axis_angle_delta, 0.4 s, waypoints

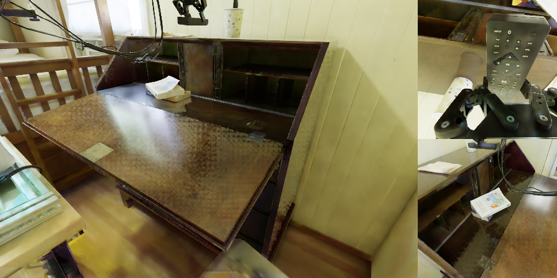R 769 -89 320, 50 -9 -86, -9 98 -15, 58. Camera -9 -693 285, 72 50 -47, 57 -82 1

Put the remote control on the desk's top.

position: 7.2 3.1 -1.4; rotation: -0.39 0.32 -0.86 2.8; gripper: 1.8
